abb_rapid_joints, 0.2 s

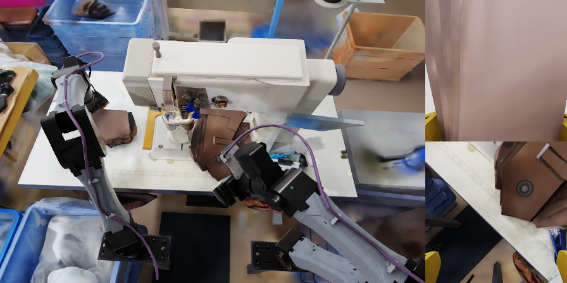R joints 45 55 51 -51 0 0, 177 -50 180, 40 40 -82, 71 -70 0, 92. L joints 25 127 109 -58 -9 -28, 430 460 78, 14 24 -96, 81 -59 -3, 78. Camera -94 7 864, 49 1 -87, 5 -100 2
T_ROB_R: MoveAbsJ [45.2,54.8,50.7,-51.1,0.0,0.0], vmax, fine, tool0;
T_ROB_R: g_MoveTo 92.5;
T_ROB_L: MoveAbsJ [25.2,127.4,109.2,-58.2,-9.0,-27.8], vmax, fine, tool0;
T_ROB_L: g_MoveTo 77.6;

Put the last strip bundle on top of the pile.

T_ROB_R: g_MoveTo 93.0;
T_ROB_L: MoveAbsJ [24.9,127.6,107.7,-56.1,-10.0,-28.8], vmax, fine, tool0;
T_ROB_L: g_MoveTo 56.5;
